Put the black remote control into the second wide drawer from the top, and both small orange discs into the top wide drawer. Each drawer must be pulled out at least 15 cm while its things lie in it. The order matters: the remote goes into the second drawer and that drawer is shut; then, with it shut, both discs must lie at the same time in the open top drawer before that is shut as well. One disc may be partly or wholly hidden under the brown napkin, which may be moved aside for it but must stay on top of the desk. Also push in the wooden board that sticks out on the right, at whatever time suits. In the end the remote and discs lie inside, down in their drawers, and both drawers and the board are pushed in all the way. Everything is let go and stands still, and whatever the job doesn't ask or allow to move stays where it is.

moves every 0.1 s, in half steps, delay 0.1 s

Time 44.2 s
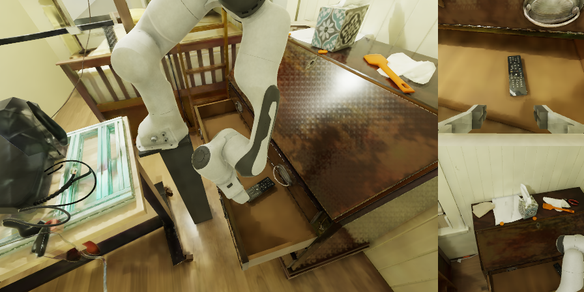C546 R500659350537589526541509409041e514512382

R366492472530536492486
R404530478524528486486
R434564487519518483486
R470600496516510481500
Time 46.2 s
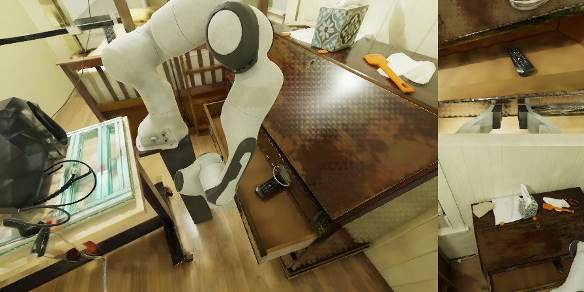C546 R503676356561572532526520406020e513529362

R671508529477502464500
R661508525479502465500
R652506522479502465500
R628504515482502471500
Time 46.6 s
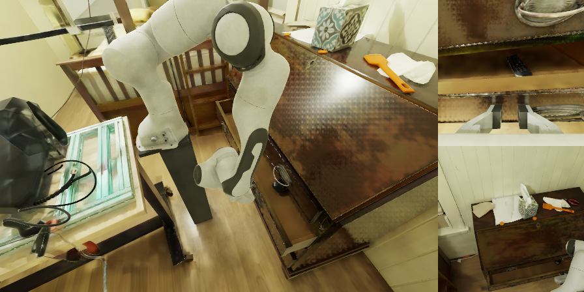C546 R528676363573563526527509404020e515529368

R608504510485502477500
R588506505488502486500
R574508504490502489500
R562510501490502494500
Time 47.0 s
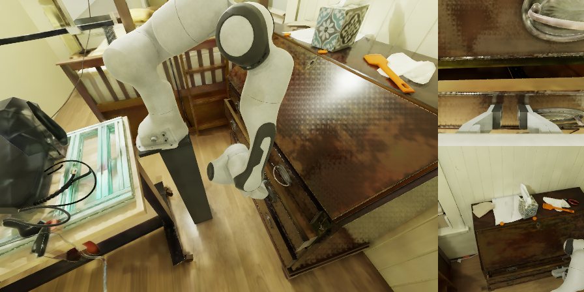C546 R540676366577558525528504404020e516529370

R556510500491502495500
R549510499491502495500
R546510497493504496500
R541510497493504496500
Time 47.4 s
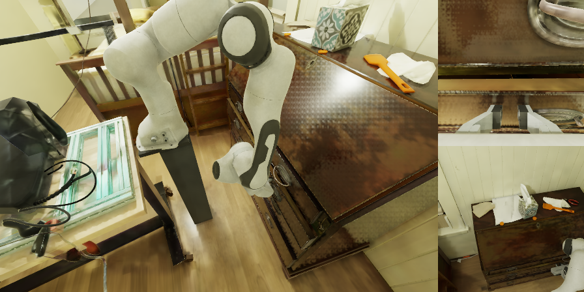C546 R545676367578558525528503404020e516529372

R540510496493504496500
R536510493494504499500e501508498
R535508495494504499500e500508496
R534508494495504497500
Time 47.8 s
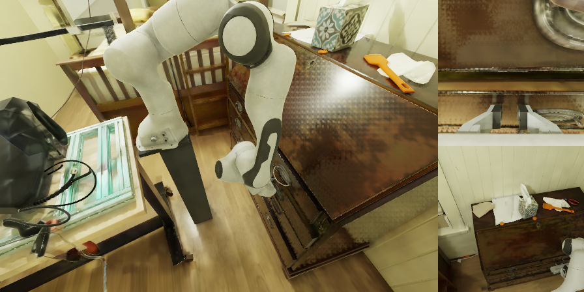C546 R547676368578558525528502404020e517529372

R530508492495504497500
R527508493496504495500
R526508492495504497500
R526508492495504497500
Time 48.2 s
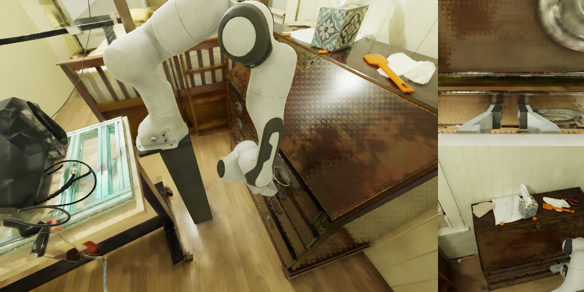C546 R548676368577558525528503404020e516529372

R527508493495504497500
R527508493496504495500
R527508493496504495500e498512487
R527508493496504495500e497512485
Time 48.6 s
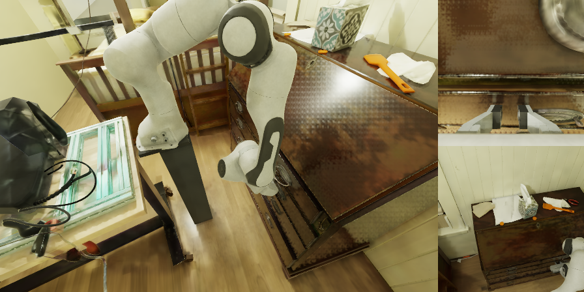C546 R549676368577559525528503404020e516529372

R527510493496504495500
R526510492493504496500
R524510491493502496500
R522510490493502496500
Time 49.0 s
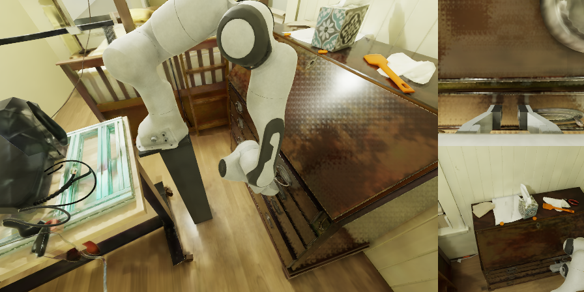C546 R550676368578558524527503404020e516529371

R519510491493502496500
R519510491493502496500
R518510490493502496500
R518510490493502496500
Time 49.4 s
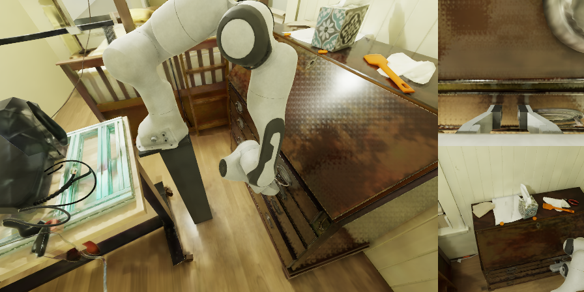C546 R550676368578558524528503404020e516529371

R518508490495504497500
R518508490495504497500
R517508491
R516508493
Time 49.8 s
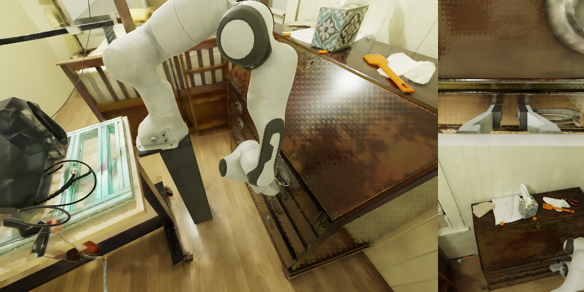C546 R550676368578559523528501404020e516529370

R516508493
R516508493
R516508493
R516508493
R516508493
R516508493
R516508493
R516508493
R517508494
R495508488
R475508483
R441504470497502501500
R408500460497502505500
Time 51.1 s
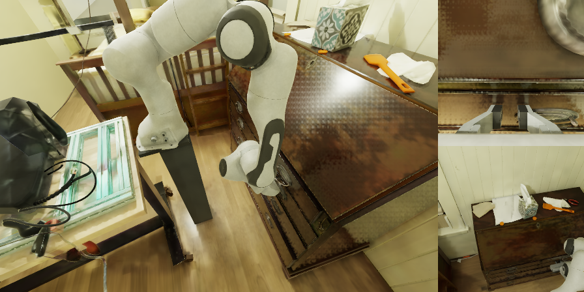C546 R550676366578559521526500404020e515528369

R383484459497500512500
R371466463498498515500
R393434481499496513500
R418402498499496509500
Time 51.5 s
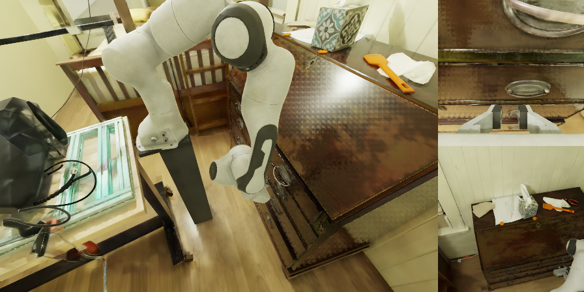C546 R537676359574564518525499403020e514526366

R446374513499496509500
R462356522500496512500
R485358521500496512507
R503364518501496510507e455360564
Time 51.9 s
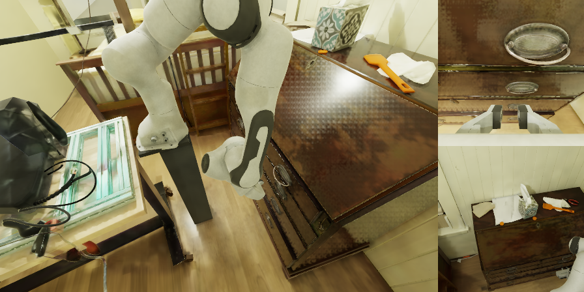C546 R532661357571568517525498403021e510512368

R512390514504496509510e461390558
R512414512505498508506
R499448513505498508500
R483472513506500506500
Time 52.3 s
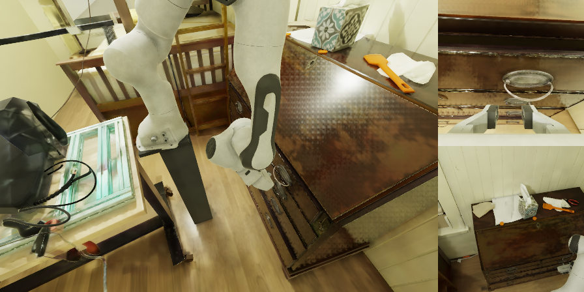C546 R539648357570570516526496404030e506499373

R473488514506500506500
R470496512506500506500
R470496512506498506500
R472496512506498506500
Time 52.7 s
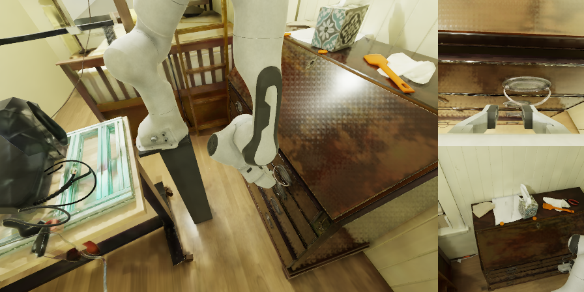C546 R538647357569570517526497404030e505497374

R478494510505498503500
R488492509
R496492507
R502494504
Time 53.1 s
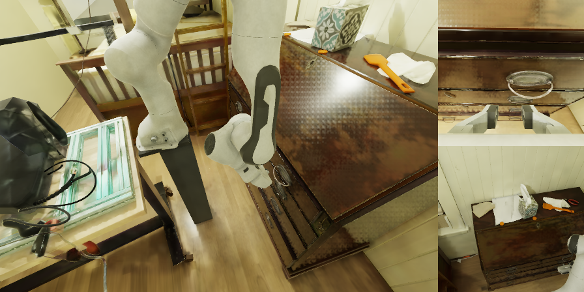C546 R535647358567572518527499404030e505497375

R504496500
hold
hold
hold
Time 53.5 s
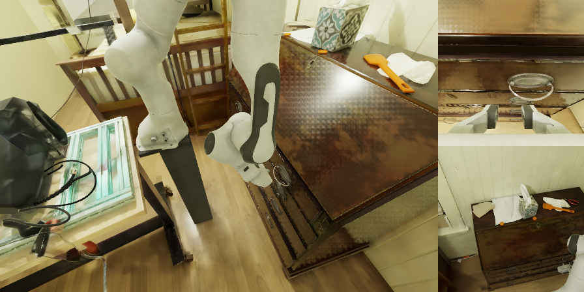C546 R535646359568571519527500404030e504496376

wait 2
R498504499
R498504499
R498504499
hold
R517504503
R535504507
R557506510
R574510516
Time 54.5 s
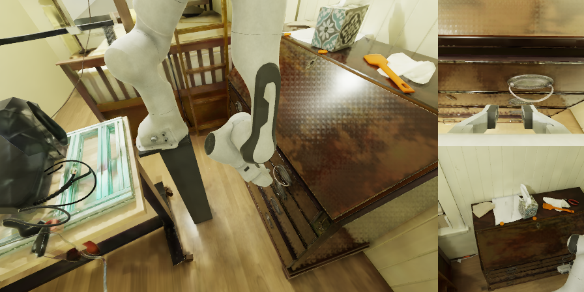C546 R538645359569570519527500404030e505496376

R570520515
R559532514499502506500
R542542508498504508500
R530546504498506508500
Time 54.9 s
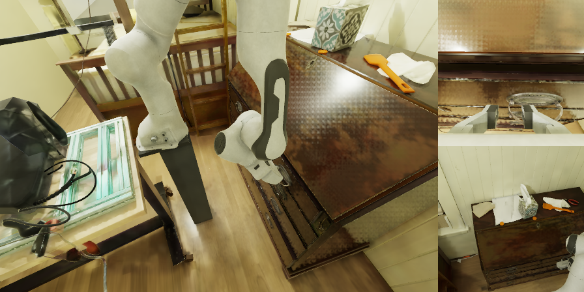C546 R545645361570569521529500404030e506497378

R522548502496506507500
R522546502496506507500
R518538501497504505500
R517530503497504505500
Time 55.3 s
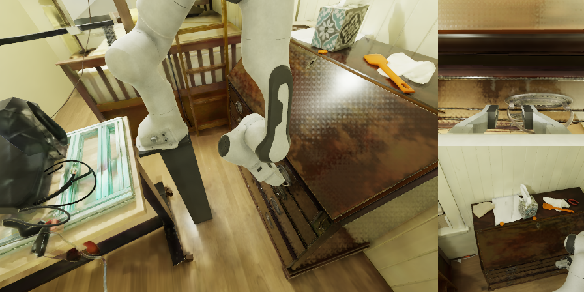C546 R547649362569569521528501404030e508501378

R515522502497504505494
R513516501495504504494
R513514501495504504490
R513514501497504505500
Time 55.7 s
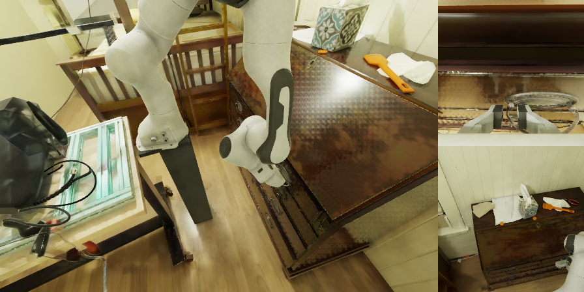C546 R548651362569569521528501404020e509502378

R510514503497504505491
R507510500
R504506498499502502494
hold
